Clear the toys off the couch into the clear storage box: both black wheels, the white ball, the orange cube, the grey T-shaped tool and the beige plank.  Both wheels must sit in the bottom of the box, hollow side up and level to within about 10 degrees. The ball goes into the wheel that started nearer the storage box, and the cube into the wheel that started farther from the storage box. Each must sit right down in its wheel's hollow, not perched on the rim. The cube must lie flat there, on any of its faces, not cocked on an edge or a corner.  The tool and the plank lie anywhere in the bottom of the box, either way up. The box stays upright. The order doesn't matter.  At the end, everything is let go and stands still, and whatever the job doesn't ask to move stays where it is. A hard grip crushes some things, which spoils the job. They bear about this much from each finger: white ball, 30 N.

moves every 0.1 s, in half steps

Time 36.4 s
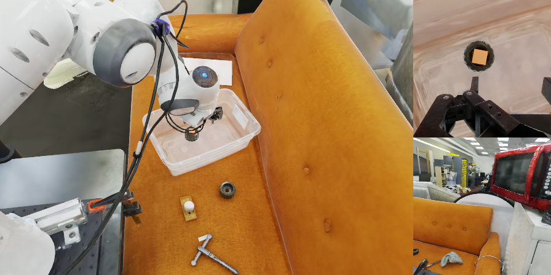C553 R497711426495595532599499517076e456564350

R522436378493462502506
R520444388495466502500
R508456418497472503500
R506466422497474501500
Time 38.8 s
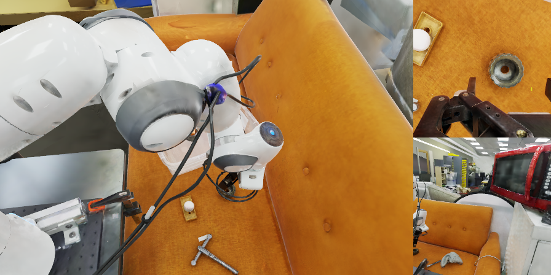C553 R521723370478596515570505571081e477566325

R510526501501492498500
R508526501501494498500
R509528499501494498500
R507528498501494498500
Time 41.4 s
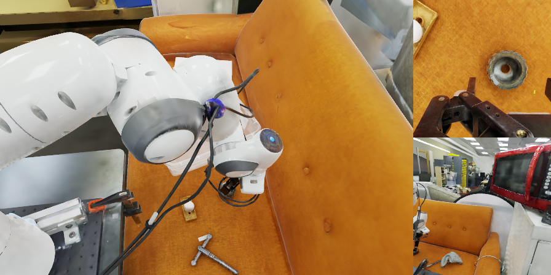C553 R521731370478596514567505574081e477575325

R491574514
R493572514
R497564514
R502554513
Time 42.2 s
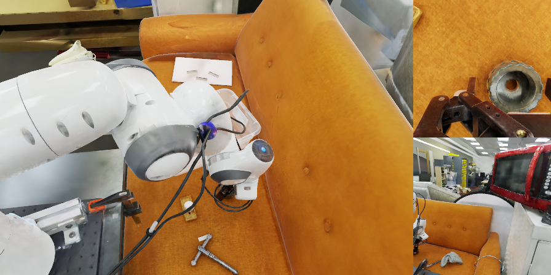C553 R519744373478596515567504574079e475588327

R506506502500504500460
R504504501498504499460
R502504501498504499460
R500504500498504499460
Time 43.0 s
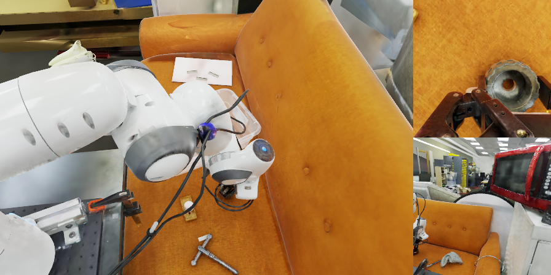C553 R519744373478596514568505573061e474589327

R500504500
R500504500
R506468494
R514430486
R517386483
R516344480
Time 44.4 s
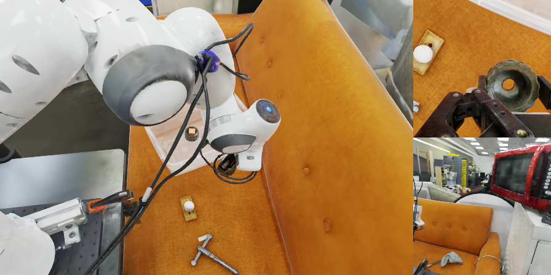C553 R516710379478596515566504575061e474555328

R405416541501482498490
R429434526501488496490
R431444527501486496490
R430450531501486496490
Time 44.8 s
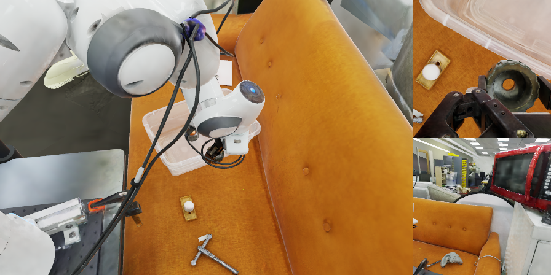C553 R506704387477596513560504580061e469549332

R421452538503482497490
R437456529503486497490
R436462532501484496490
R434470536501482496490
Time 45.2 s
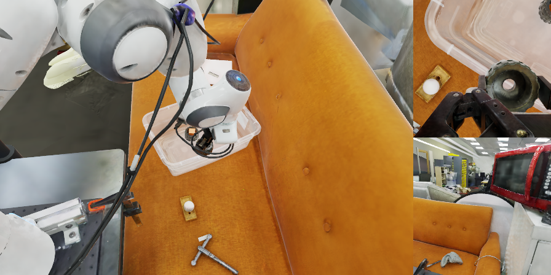C553 R497702393476596511553504584061e466547336

R427474544501480496490
R441474534503486497490
R442488537503486497490
R444502538503484497490
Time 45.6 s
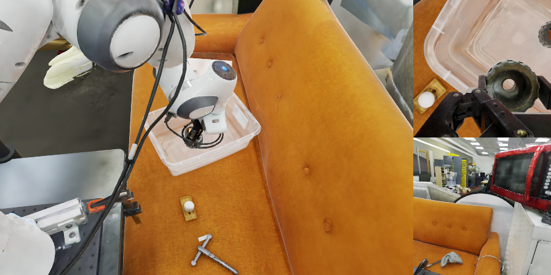C553 R489702401475596509546503589061e462547340

R440516545503480497490
R454514535503486497490
R460530541503486497490
R465544545503484497490
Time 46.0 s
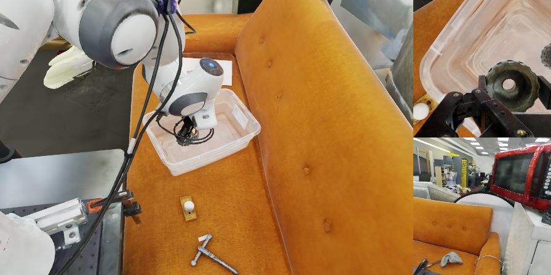C553 R480706405474596507538504592061e459550344

R466556549505482498490
R475544540505486498490
R477552541505484498490
R480558544505482498490
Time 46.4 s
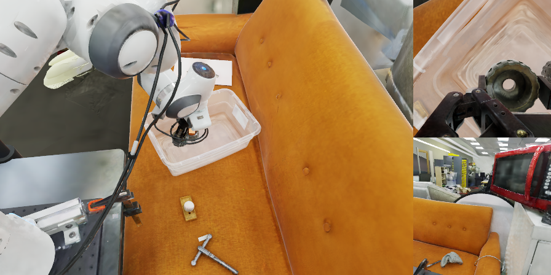C553 R475714410474596505532504595061e458558348

R479568548505480498490
R482552538505484498490
R480558538504482499490
R483556536504480499490
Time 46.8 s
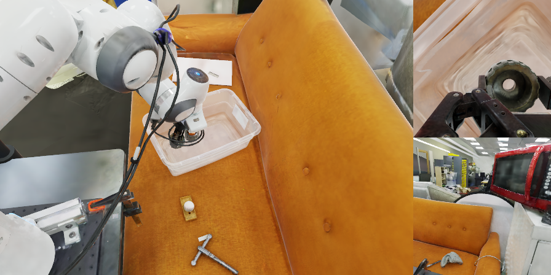C553 R472724415475597504525503597061e456569351

R487552536504480499490
R489550532504482501490
R491544526504484501490
R494536523504486501490
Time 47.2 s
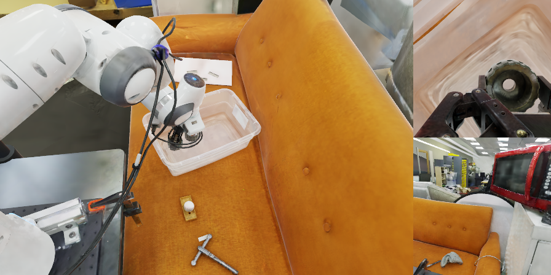C553 R469733419475597503519502598061e453578353

R497528520504488501490
R500514517504490501490
R502510513504492501490
R500506511504492501490
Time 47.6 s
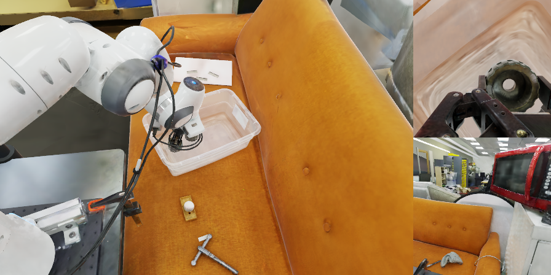C553 R469737420475597503517501598061e452584353

R499506510502492501490
R497508509502494501490
R496508511502494501490
R497506509502494501490
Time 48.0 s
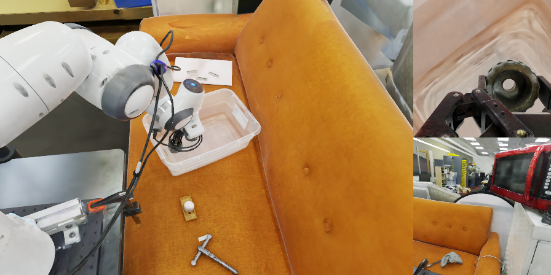C553 R468740421475597503517501599061e452586353

R497500508501494503490
R500496506501494503490
R501492504
R499492504
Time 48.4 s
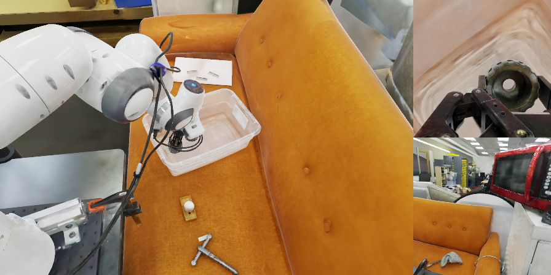C553 R468741421475597503517501599061e451588353

R499492504
R499492504
R499492502
R499492502
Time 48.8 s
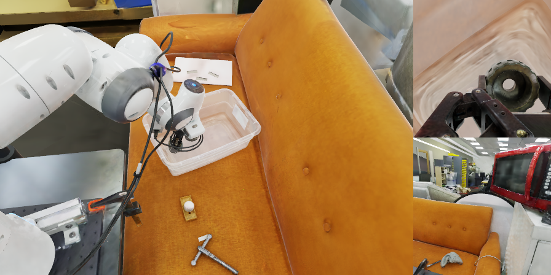C553 R469740421475597503515501599061e451588353

R497492501
R497494501
R497494501
R497494501
R497494501
R497494501
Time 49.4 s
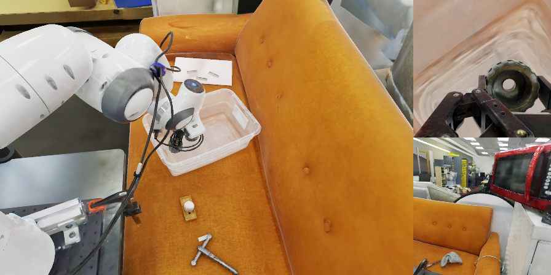C553 R469740422475597503514500599061e451588353

R497494501
R498494499
R498496499
hold
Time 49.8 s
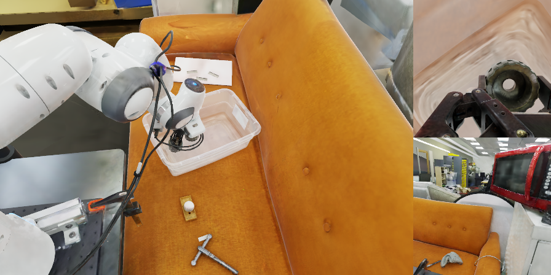C553 R469740422474597503514500599061e451588353

R497498497
R497500497
R498500495
R499500496
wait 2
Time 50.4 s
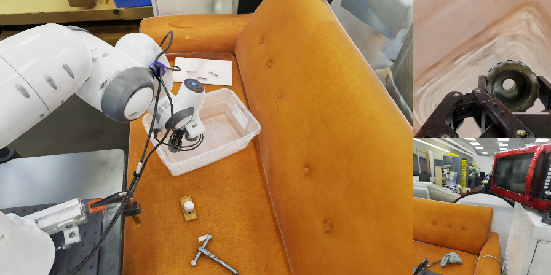C553 R468740422474596503514501599061e451587353

hold
hold
hold
hold
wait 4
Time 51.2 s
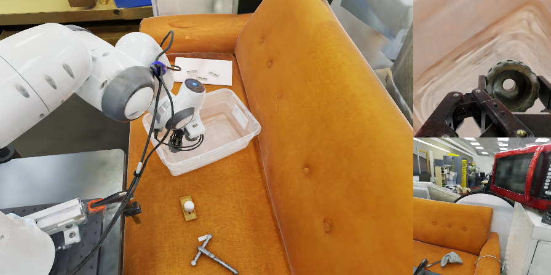C553 R468739421474596503514501599061e451587353

R499500502501500498515
R499500502501500498515
R499500502501500498515
R499500502501500498508
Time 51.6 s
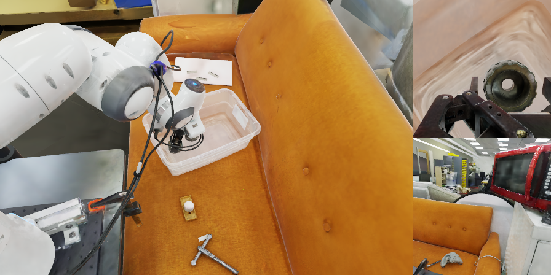C553 R468739421474596503514501599076e451587353

hold
hold
hold
hold
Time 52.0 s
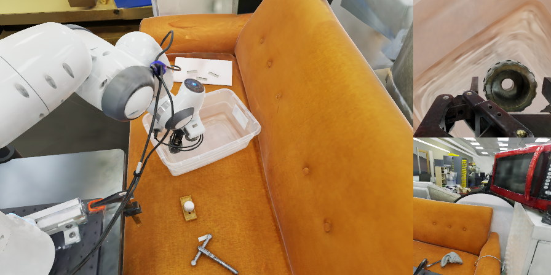C553 R468739421474597503514500599076e451587353

hold
hold
hold
R503476497
R504450495
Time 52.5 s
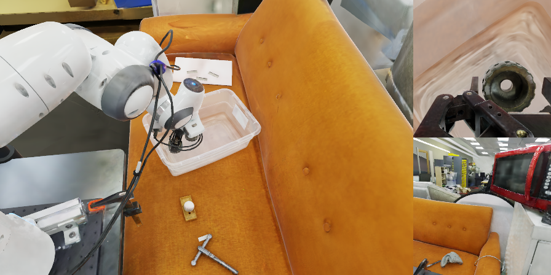C553 R468739422475597504514500599076e452585353

R511412476500504500500
R515380458498508499500
R520360431497514497500
R521348410495518496500
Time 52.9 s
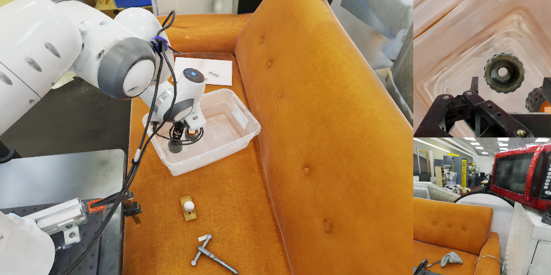C553 R471725419477597506517498599076e454571352

R511386419494516498500
R510388410494516498500
R514388405495518496500
R523386392496522494466
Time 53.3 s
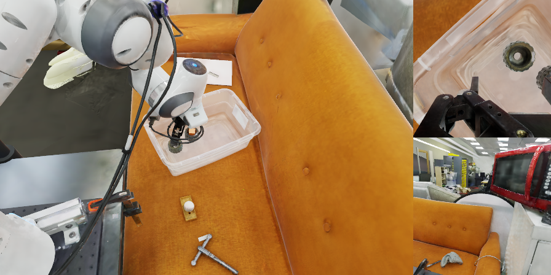C553 R474709408479598506524499597074e456551347

R529380381494524492466
R531404382496522494470
R529432387496520494480
R526458395498518495490
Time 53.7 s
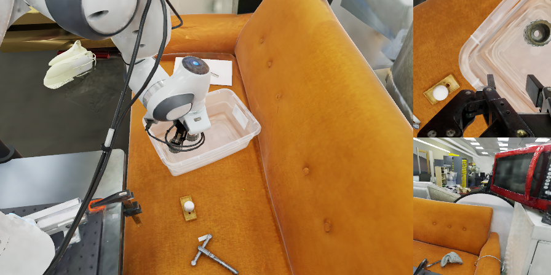C553 R479697393483598505532500595042e456537340

R519478428499512496500
R521498435499512496500
R526510439499510496500
R533518431499512496500
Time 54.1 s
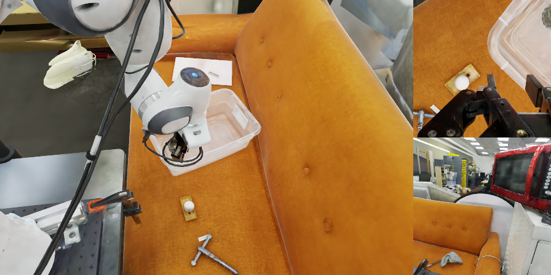C553 R481696378486599505539501592041e458532335

R529514447501508498500
R534520444501508496500
R537524443501510496500
R538532435501510496500
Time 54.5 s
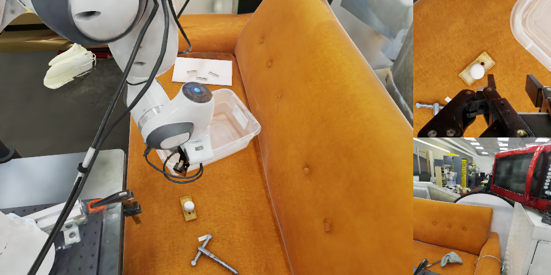C553 R485698367488599504544502590041e461532331

R532530450501508496500
R533536448501508496500
R536542445501508496500
R539546437499510496500
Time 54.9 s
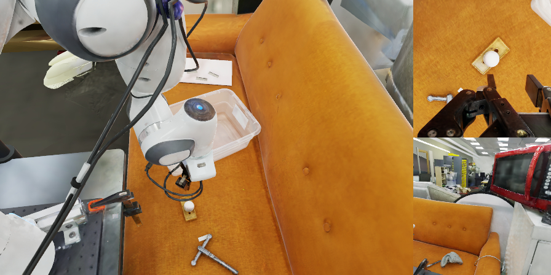C553 R488701356490599504549502587041e465534328

R536542451501508496500
R538544447501506496500
R538546446
R542548436501504498500
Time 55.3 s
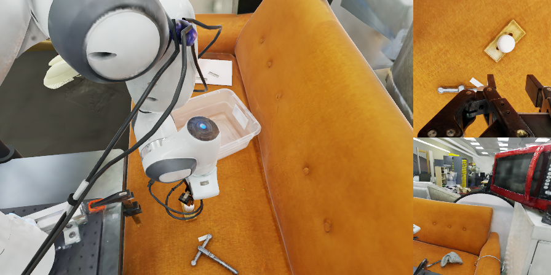C553 R491706346492600503552502585041e469537324

R537542449
R539546448
R540548446
R545554437
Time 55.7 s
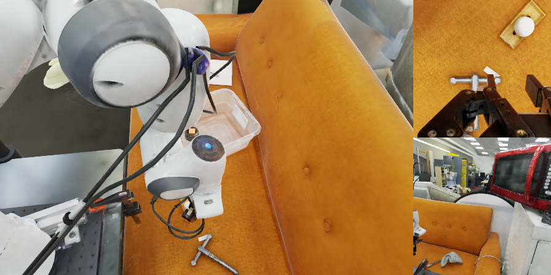C553 R494709335491600502554503584041e473541318

R543550451
R546554448
R548556449
R547558451
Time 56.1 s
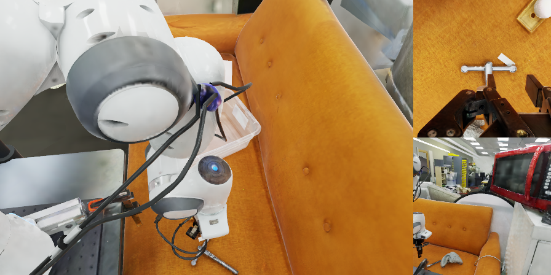C553 R497714325491600502554503584041e478544312

R546558455
R543556462
R540554472
R536548481
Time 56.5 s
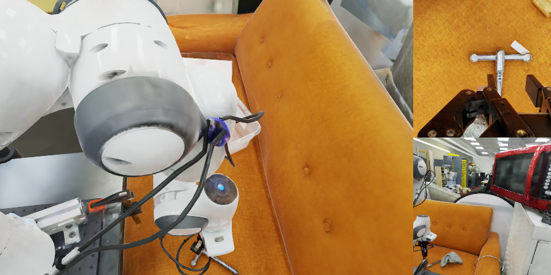C553 R500718317491600502554503584041e481549306

R532542492
R530540498
R528540499
R528540499
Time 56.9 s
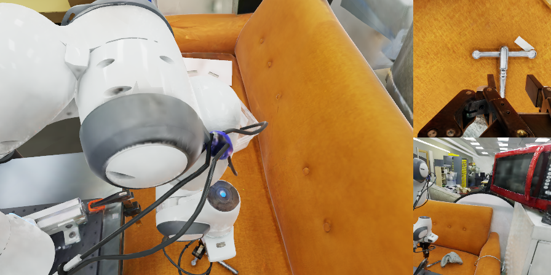C553 R500720316491600502554503584041e482551305

R529542497
R527542495
R527540495
R526536499
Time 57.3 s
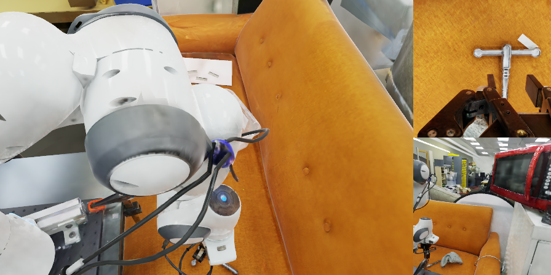C553 R501723314491600502554503584041e483553304

R525532502
R526528505
R525524507
R523524506
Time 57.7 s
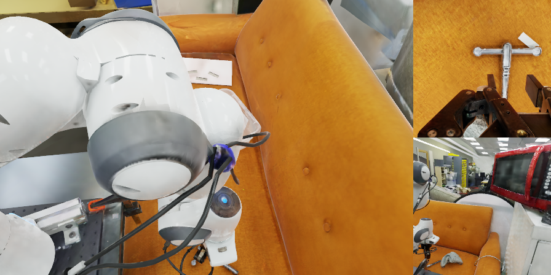C553 R502724314491600503554502584041e483555303

R520522505
R514518503
R509510503
R503502503
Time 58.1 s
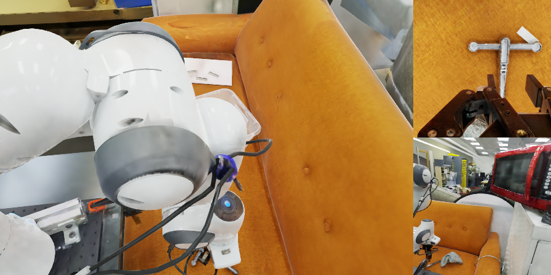C553 R504727314492600503553501585041e484558303

R501496504
R498494506
R496494505
R497494503
